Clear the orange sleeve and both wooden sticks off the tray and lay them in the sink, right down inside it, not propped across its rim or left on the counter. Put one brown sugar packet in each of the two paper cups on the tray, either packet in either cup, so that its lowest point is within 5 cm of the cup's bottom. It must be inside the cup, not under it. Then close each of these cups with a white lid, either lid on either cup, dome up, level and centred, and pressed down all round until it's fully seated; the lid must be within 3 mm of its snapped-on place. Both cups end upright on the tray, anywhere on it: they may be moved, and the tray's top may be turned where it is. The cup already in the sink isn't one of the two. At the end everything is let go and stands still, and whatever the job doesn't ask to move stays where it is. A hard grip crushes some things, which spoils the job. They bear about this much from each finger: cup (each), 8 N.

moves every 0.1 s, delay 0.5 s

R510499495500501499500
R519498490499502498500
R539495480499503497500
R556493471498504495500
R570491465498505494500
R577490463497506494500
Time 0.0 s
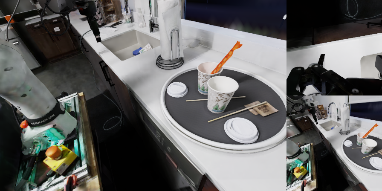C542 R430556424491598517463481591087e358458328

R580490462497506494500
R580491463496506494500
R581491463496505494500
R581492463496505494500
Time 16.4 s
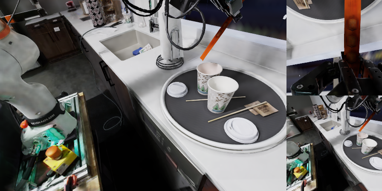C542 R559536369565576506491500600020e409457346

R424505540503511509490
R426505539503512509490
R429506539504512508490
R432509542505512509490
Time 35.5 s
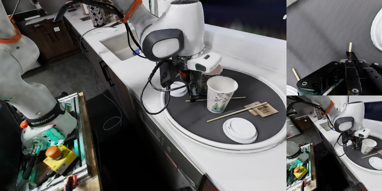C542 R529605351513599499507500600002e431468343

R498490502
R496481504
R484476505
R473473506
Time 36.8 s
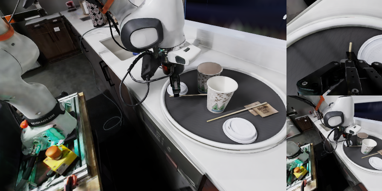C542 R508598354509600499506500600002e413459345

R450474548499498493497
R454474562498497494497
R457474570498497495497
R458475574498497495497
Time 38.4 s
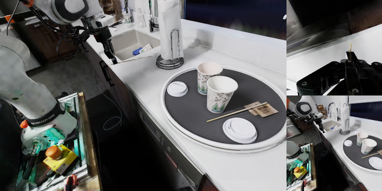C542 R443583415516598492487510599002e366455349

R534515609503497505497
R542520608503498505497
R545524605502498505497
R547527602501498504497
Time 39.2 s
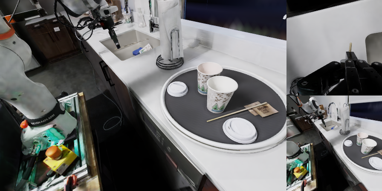C542 R447585464520597489471516594002e410463369

R536566561
R529580545
R524590533
R519595523500500496497
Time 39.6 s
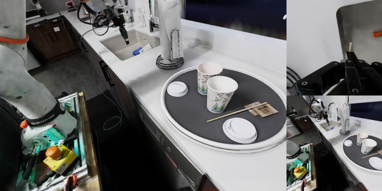C542 R457592488517598489467516593002e427481385

R516596520502499496497
R514584518503499495497
R513573517503499495497
R512555516503500495497
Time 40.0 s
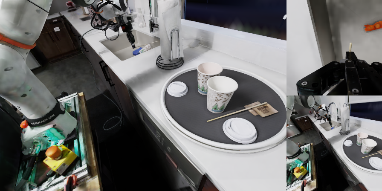C542 R462611499515598487465518592002e431500398

R512541515503500495497
R512531515503499495497
R512526513503499494497
R511520512503499494497
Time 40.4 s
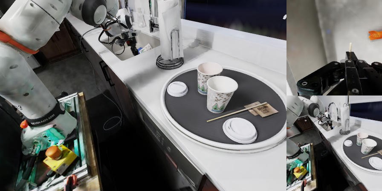C542 R463635500514598486465519592002e432515405

R510516511503499494497
R510512510503498495516
R510510509503498495516
R510510509503498495515
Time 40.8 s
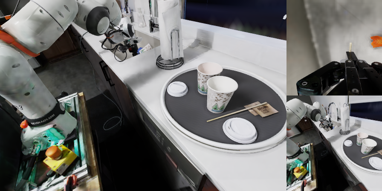C542 R464644501514598486466518592002e431523407

R509510508502499495506
R507510506502499495500
R504508505501500497500
R502504503
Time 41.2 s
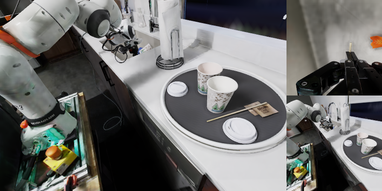C542 R464646502514598486466518592012e431526408

hold
R501498500
R501498499
R500499498
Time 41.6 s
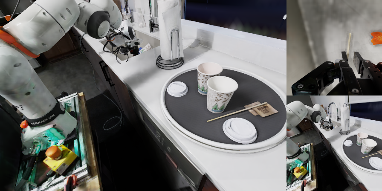C542 R466648504518598488464518592019e430527409

R499499498
R499499498
R499499498
R499499498
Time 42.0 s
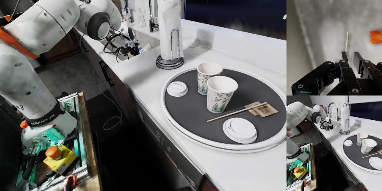C542 R467648505519598489465517592019e430528409

R499499498
R499499498
R499499498
R499499498
R499499498
R499499498
R499499498
R499499498
R499499498
R499499498
R499499498
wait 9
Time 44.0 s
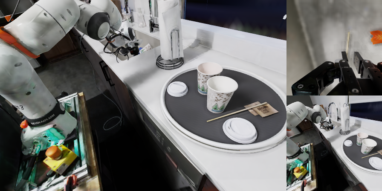C542 R467649504519598488466518592019e430528409

hold
R499489501
R498477501
R497453500
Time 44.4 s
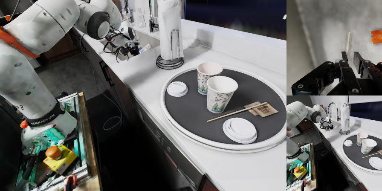C542 R466648504519597488465518592019e430526409

R496433498
R495416495
R494407492
R493407482
R493411474
R494424458499499502500
R495434446
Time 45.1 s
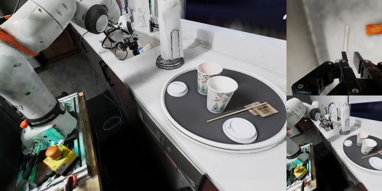C542 R466633506519598489466517592019e430517407

R497449429500499503500
R497459417501499503500
R498468410503499503500
R498473407504499503500
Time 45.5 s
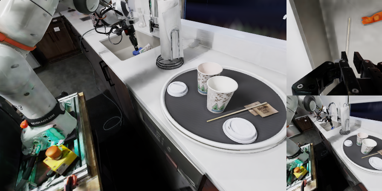C542 R465606502519598489468517593019e428498399

R500474407504499503500
R503472409504499502500
R508468414505499501500
R513465419506499500500
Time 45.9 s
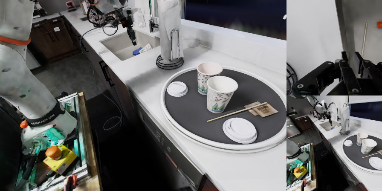C542 R466592481515598487469518593019e425479384

R520461424506499499500
R525458427506499499500
R533456432506498498500
R540455436506498498500
